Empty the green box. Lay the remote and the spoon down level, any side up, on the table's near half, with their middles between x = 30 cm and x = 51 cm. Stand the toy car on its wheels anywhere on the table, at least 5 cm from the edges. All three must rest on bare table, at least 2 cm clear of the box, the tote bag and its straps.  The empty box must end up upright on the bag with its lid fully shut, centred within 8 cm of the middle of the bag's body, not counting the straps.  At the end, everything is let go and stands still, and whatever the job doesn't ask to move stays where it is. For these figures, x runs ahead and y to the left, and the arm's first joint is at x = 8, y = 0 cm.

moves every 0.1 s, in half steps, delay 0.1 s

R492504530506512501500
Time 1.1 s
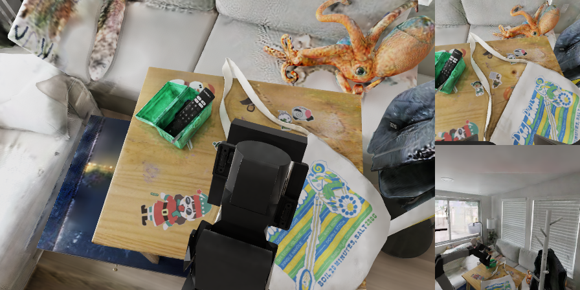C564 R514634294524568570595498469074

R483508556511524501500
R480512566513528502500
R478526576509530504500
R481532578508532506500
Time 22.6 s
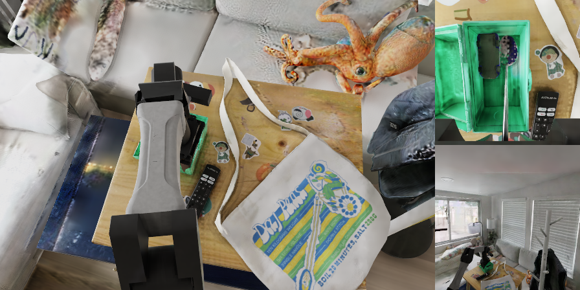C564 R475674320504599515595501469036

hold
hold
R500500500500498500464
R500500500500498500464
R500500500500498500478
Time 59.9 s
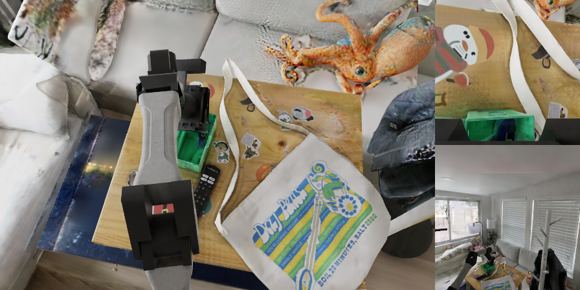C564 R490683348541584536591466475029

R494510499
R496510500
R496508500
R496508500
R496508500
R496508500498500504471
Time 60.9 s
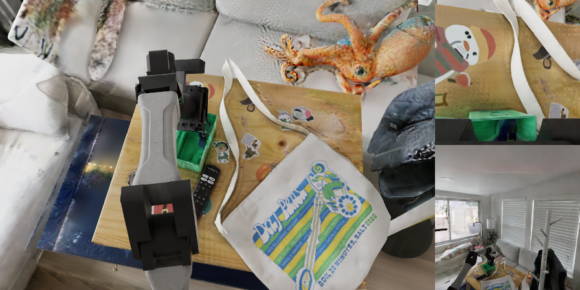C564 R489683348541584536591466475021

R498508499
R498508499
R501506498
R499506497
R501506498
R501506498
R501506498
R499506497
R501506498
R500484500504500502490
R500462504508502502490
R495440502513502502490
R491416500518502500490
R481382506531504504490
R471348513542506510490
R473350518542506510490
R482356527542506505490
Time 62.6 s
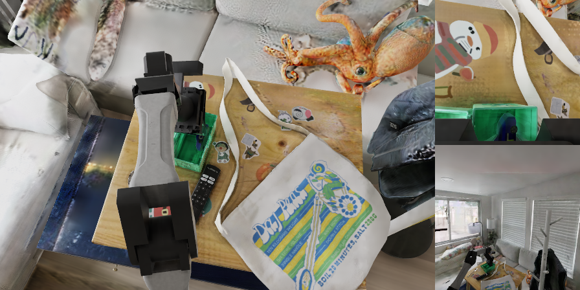C564 R486679347539584538592469475021

R482360522547510512490
R478362513552516521490
R475366496556522530490
R476364495561526535490
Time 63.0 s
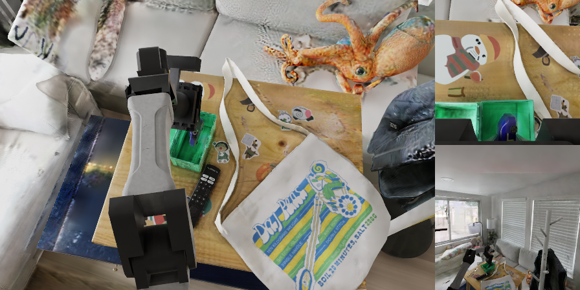C564 R484675346536583542592476469021

R478370491564528537490
R479378492565530539490
R480388490563532540490
R478390491563532540490
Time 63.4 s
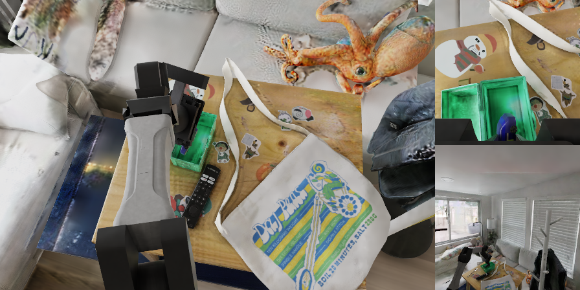C564 R480671336527582551589498455021

R477392493563532540490
R476392490563532540490
R475392488562532542490
R475392488562532542490
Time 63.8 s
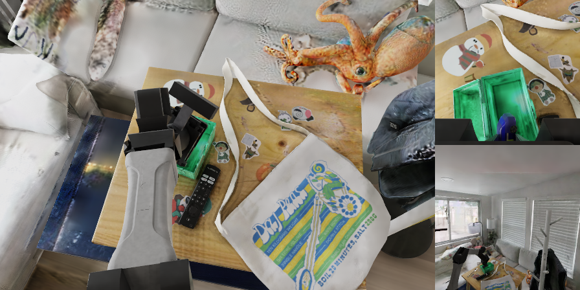C564 R478670330523578558581517445021

R473394487562532542490
R473396487562532542490
R477398484562532542490
R481400484559534543490
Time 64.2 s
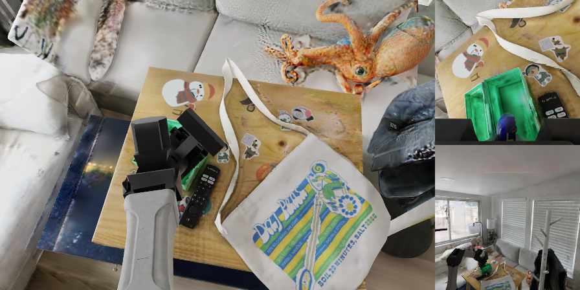C564 R474668321520571568566541438021

R484400483559536543490
R487400482560536541490
R488402479560536541490
R493406479560538541490
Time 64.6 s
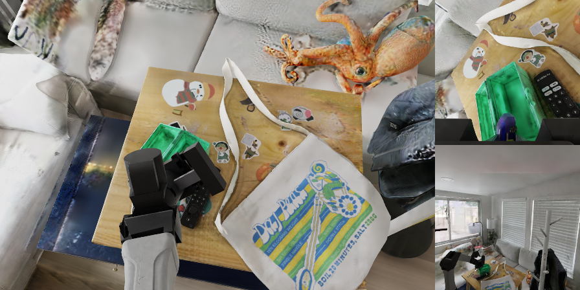C564 R471667315517565574551558437021

R495410479556536539490
R495414479556534537490
R495430484547528530490
R496446487540524527490
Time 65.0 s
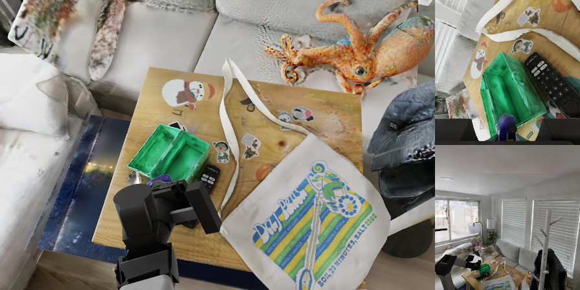C564 R467668306516557580533574441021

R503472499527520518490
R508492506517518511490
R510496507511514505490
R513522504502512501490
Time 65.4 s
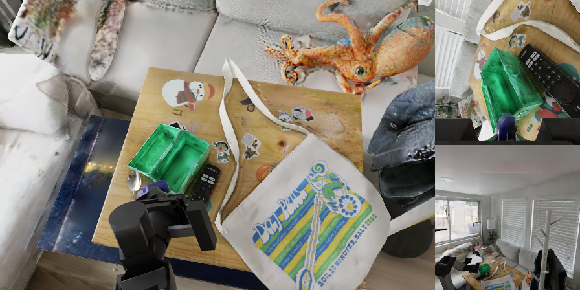C564 R465670305516554583525579444021

R518542496493510496490
R520550487487510494490
R525562477479508492490
R529574468474508489490
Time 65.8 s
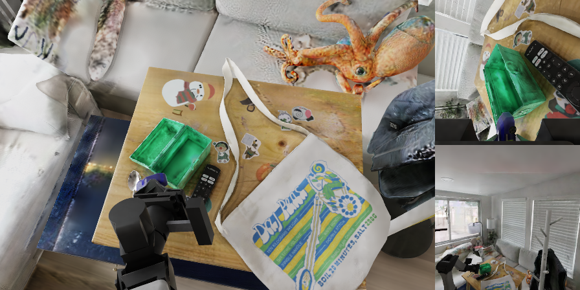C564 R464670310516550585521582448020

R529582463470508488490
R530582457467506486490
R531586451463506484490
R534590445462506483490
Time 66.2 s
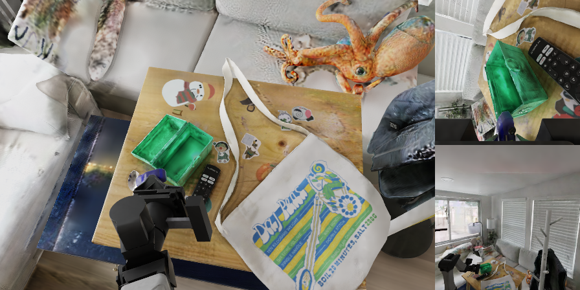C564 R463671312515548587519585450020

R535596444458506481490
R536602442456506480490
R537602438454504479490
R536598437454504479490
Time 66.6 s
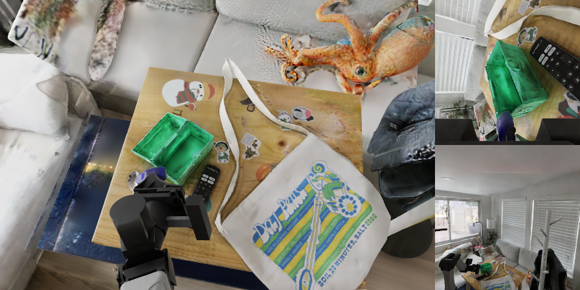C564 R463671313516546587518586452020

R534592436453504477490
R535594435453504477490
R535594435453504477490
R535594435453504477490
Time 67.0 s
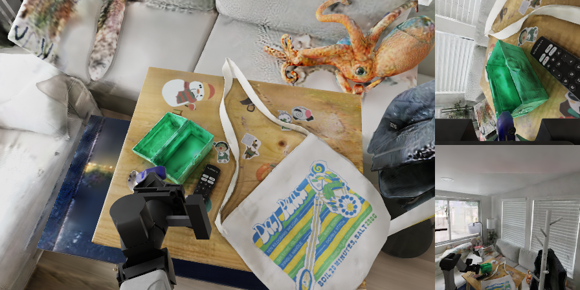C564 R463671314516546587518586452020

R535594435453504477490
R535594435453502477490
R535594435453504479490
R535594435453502479490
R535594435453502477490
R524564452468502484490
R513536469482502491490
R509512482493500496490
R505490494504500500490
R501482503508500502490
R495474511512500504490
R501478498508500502490
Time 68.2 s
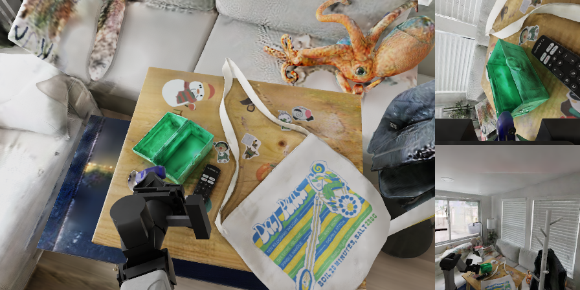C564 R462671314515545588518586453020

R505482485503502499490
R516488463497502496490
R524492443494504495490
R530490430490506493490
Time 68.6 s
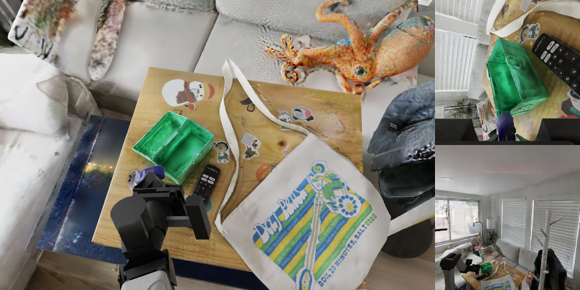C564 R462672312514546588518586452020

R529474436495506493490
R522460455503506495490
R521462463503506495490
R516486477497508492490
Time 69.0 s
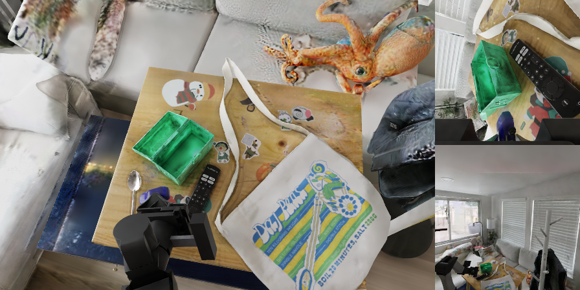C564 R465674302515552584521581446020

R516502486492508489490
R513508500492508489490
R513508509492510489490
R512490517500510491490
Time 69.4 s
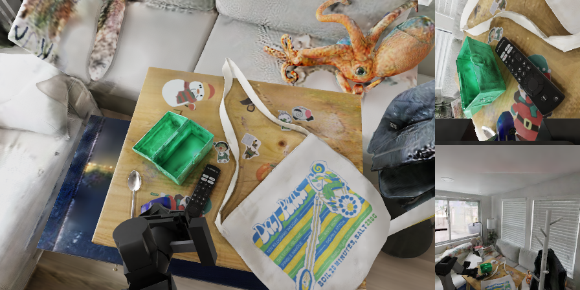C564 R466681298516560578524574438020

R507472526507510495490
R508478520505508494490
R508482515504506493490
R510488512502506492490
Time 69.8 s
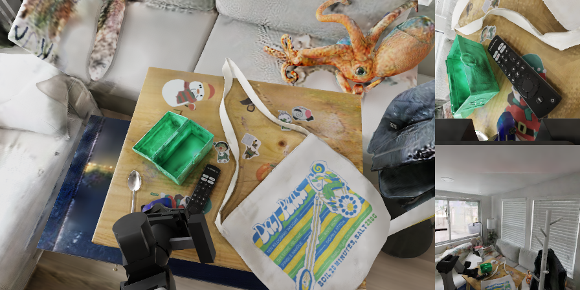C564 R465683300518562576524573435020

R510494507502506492490
R512498504500506491490
R512500499498504490490
R513500496496504491490
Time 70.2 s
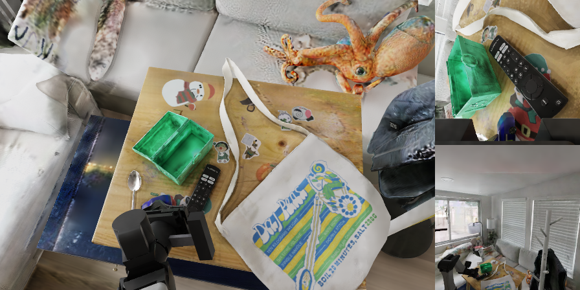C564 R465683302519561577523573436020

R515498492496504491490
R516498490496502491490
R516498490496502491490
R516498490496502491490
R514498489496502491490
R514498489496502491490
R514498489496502491490
R514498489496502491490
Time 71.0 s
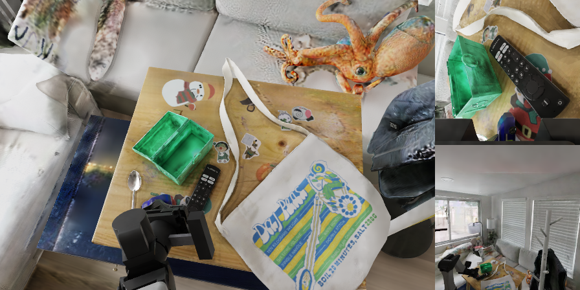C564 R465683302519561577523573436020

R513500491496502491490
R512500495496502494490
R508500497
R505500498
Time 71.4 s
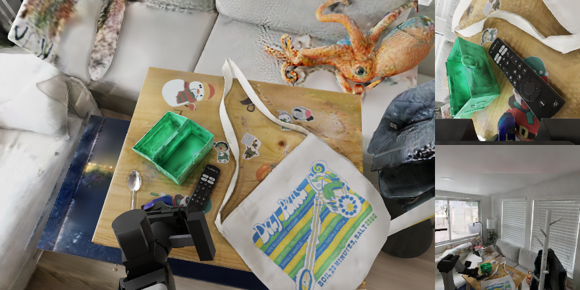C564 R466683301520562576525572435020

hold
hold
hold
hold
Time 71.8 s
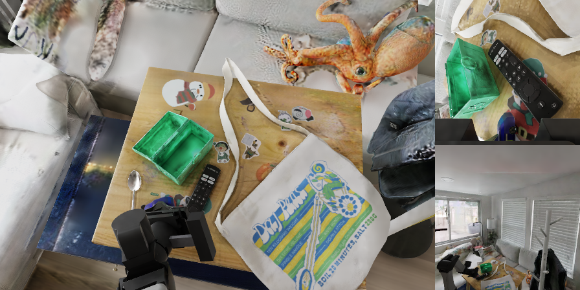C564 R467683300521562575525571434020

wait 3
R500500500502500501514
R500500500502500501512
R505506485498500499512
R507502477501502503500
R509494473504502504500
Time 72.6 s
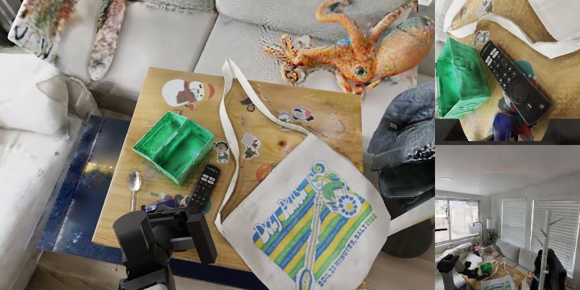C564 R468685297524565572528567431031

R512494468504502504500
R512494468504502504500
R512492468504500504500
R509474473513500506500
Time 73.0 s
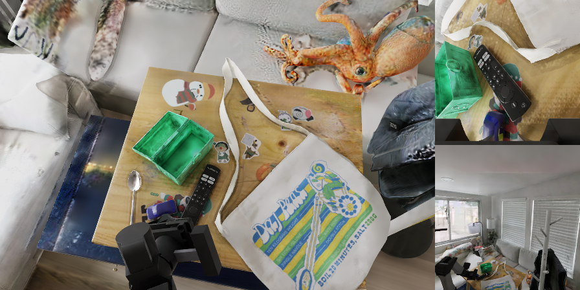C564 R471685292525565572529566431031

R505456480521500508500
R498424495535500511500
R491398509547500514500
R483384516550496516500
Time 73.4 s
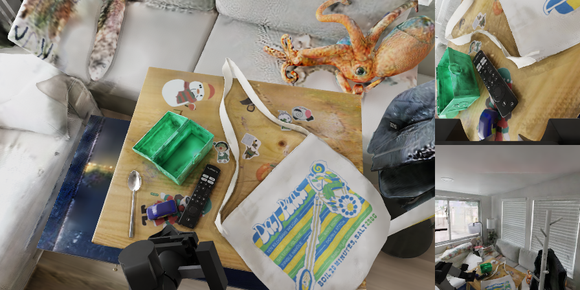C564 R473681286525561575529570434031

R474384516549490518500
R474404521532484512500
R476422526520480505500
R477440542501478498500
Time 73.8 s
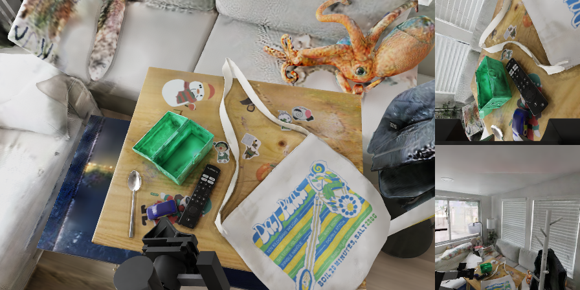C564 R473668287521547585529580448031

R476434562493476496500
R472432578486474493500
R472444578482472491500
R471454575479470489500
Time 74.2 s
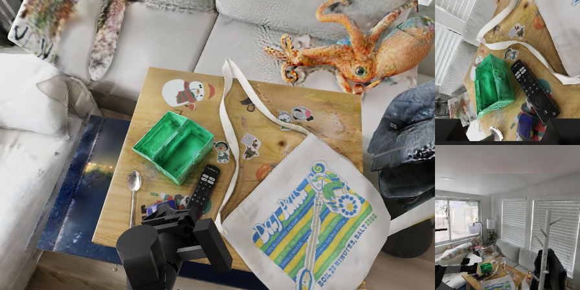C564 R473664294519556581540571441031

R475464572474470489500
R478470572472472488500
R478472572472472488500
R479478570473472487505
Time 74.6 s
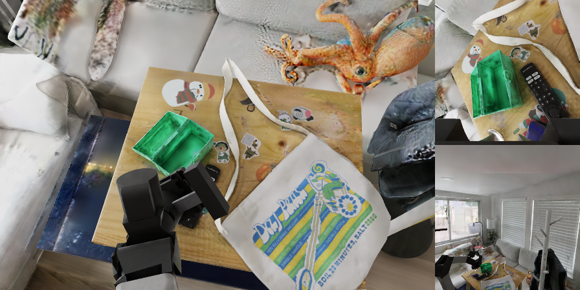C564 R472661305517569570554553435031

R480484571473472487505
R483492570471474486500
R485498571470476485500
R485502566470476485500
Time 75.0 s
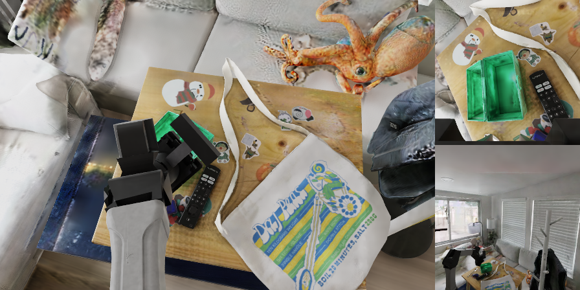C564 R470661314518580557567532434035

R486506560470476485500
R481510555469476487500
R479512556470478485500
R479506561482484491500
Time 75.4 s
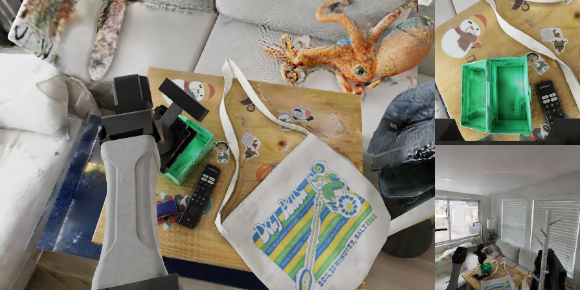C564 R470663323521589541578511438035

R479502561496490496500
R476498553504492500500
R474492556510496503500
R472492560513496504500
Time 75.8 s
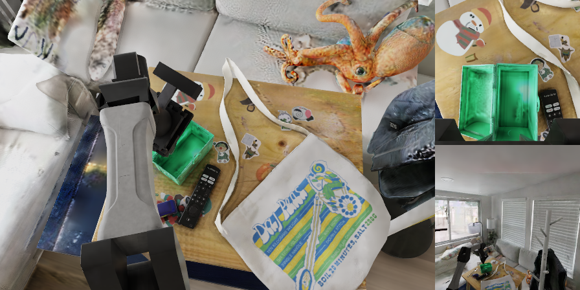C564 R469664328523591533582500442035

R472494560515498505500
R474496556515498505500
R473496554514500507500
R472496555515500505500
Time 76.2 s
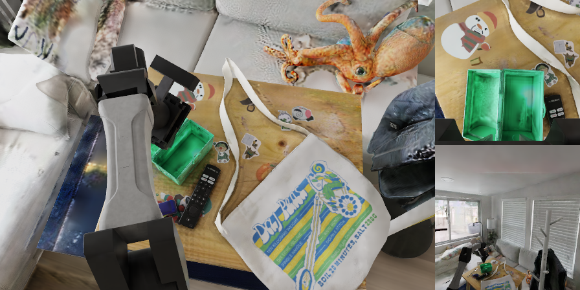C564 R469664332524591533583499444035

R473496554515500505500
R478496549516502508500
R480496544517502511500
R481496542517502511500
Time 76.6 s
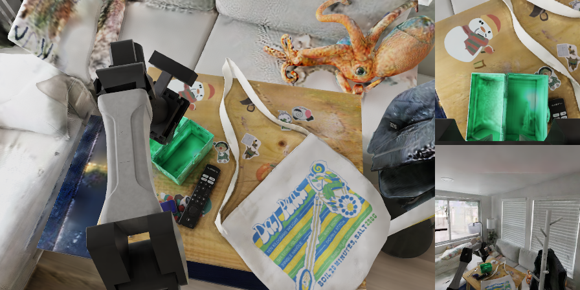C564 R468664334524591533583499444035

R481494542517502511500
R481496542517502511500
R479496541517502511500
R479496541517502511500
R479494541517502511500
R482496540517502511500
R484494537516502508500
R488494530513504506500
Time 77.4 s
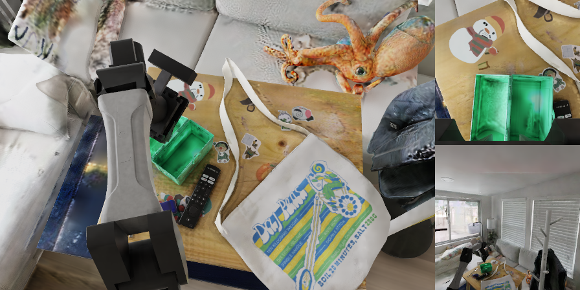C564 R467664336522591536583502444035

R493496519507504504500
R497498510
hold
hold
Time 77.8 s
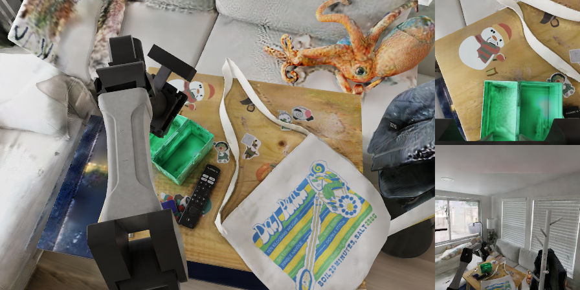C564 R466663339520589540582507444035

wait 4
R502500496
R502502496
R502502496
R501502494
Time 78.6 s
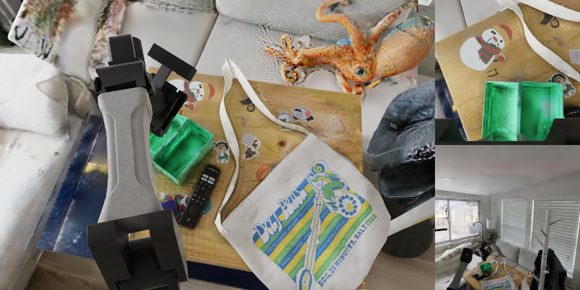C564 R466663340520589540582507443035

R501502494
R503502495
R503502495
R501502494
R502500496
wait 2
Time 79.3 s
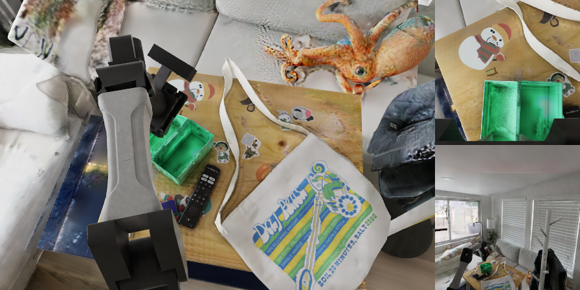C564 R466663339520590540582507443035

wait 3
R517516506498502499500
R533530510495504497500
R538542512493506496500
R544546515493506496500
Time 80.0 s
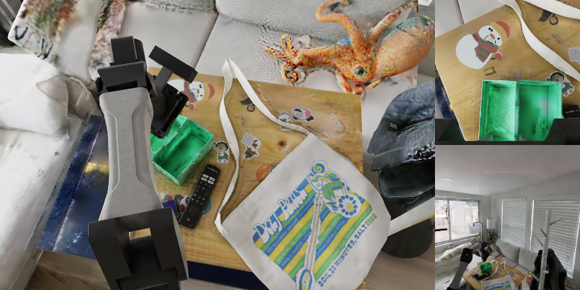C564 R467667339521591537581505442035

R535542511493506496500
R522532509496502498500
R512522508498500499500
R507518508498498499500
